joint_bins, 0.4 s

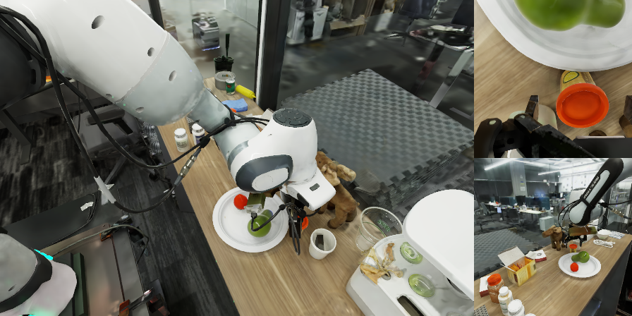R joints 0 29 -11 -114 -3 153 31, 639 -138 50, 14 -13 -98, 64 76 -1, 82. Camera 342 -364 644, 31 62 -72, 89 -45 0

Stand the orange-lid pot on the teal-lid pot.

128 128 128 128 128 128 128 255
